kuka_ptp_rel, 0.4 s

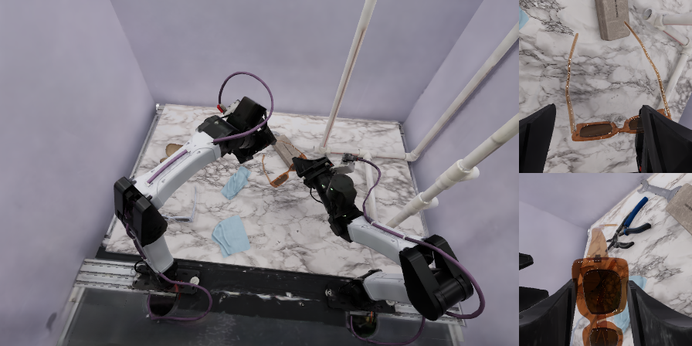R joints 31 75 29 44 10 56, 352 -89 215, 93 37 -4, 17 -53 -83, 46. L joints -36 98 100 -51 -12 -66, 367 40 256, 64 -21 -74, 35 -78 52, 78. Camera -158 10 923, 54 3 -84, 9 -100 2

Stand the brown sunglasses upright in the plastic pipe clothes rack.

R: GRIP(0.0)
L: PTP_REL {A1 0.10, A2 -12.34, A3 -28.10, A4 33.35, A5 15.67, A6 30.32}
L: GRIP(59.0)
